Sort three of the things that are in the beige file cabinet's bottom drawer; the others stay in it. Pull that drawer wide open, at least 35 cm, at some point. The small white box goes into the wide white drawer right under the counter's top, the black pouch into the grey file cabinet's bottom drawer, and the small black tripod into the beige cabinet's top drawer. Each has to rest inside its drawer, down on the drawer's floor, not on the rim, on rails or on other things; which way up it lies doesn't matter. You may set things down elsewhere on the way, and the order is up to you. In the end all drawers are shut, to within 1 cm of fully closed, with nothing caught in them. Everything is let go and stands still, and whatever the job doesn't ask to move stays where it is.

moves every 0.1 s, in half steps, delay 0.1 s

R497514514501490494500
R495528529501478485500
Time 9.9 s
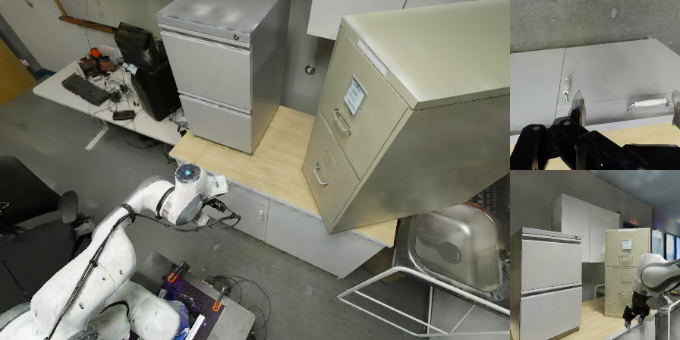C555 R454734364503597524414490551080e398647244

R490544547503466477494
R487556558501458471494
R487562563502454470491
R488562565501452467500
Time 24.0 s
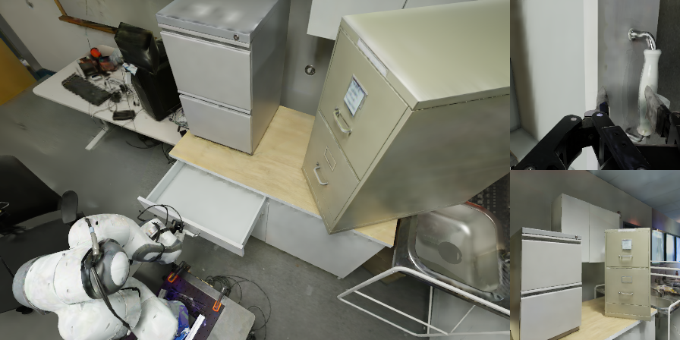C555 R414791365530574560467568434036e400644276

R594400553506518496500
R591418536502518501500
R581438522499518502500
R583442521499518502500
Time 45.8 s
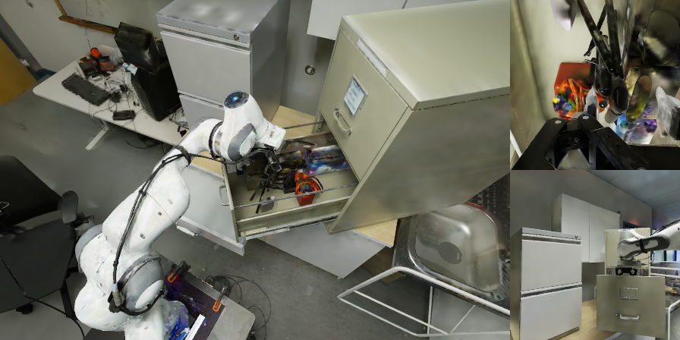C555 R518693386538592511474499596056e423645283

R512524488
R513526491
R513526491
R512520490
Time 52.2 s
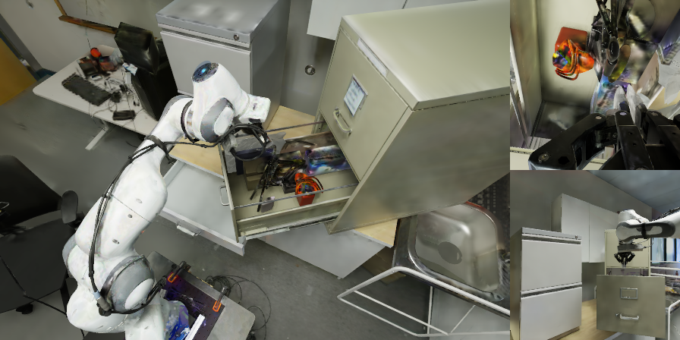C555 R510666387547587516459505591006e418644282

R492564480504508515540
R495568479505510513539
R496566480505510512530
R505574485505508509522
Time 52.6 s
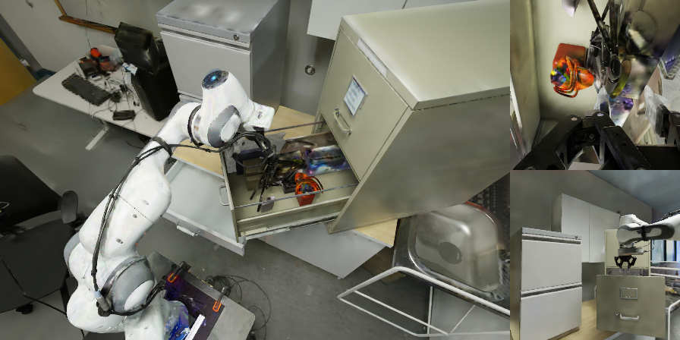C555 R510675386541590515462502592039e418644282

R512582488504506506514
R518584491504504502506
R520578496
R517568497
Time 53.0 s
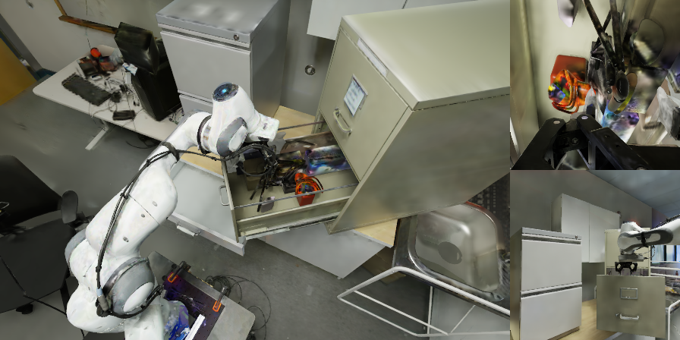C555 R512685386538591514463501593058e418644282

R513550497
R512540499
R512534499
R512530499
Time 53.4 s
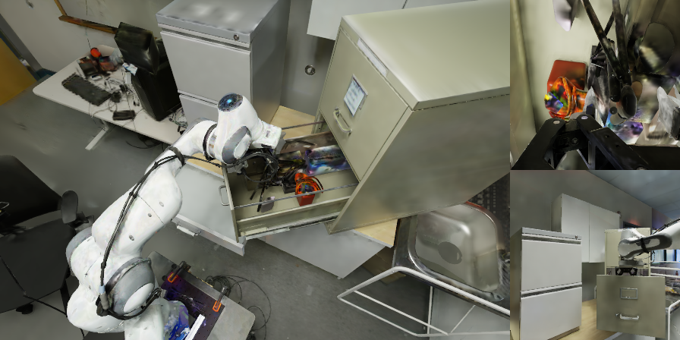C555 R514692386538591515463500593058e419645282

R512526499
R513526497
R513524497
R513526497
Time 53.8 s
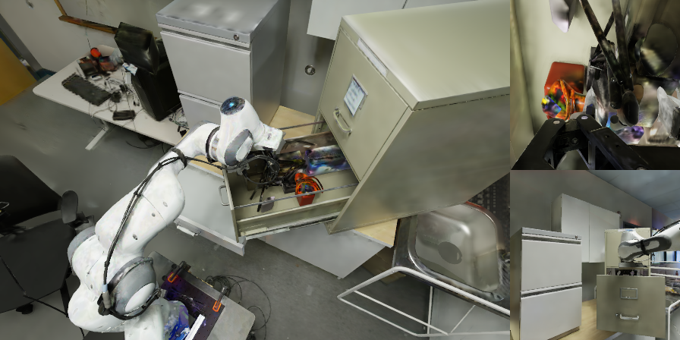C555 R515695387537592515463500593058e419645282

R513526497
R513520497
R511516496
R509510495
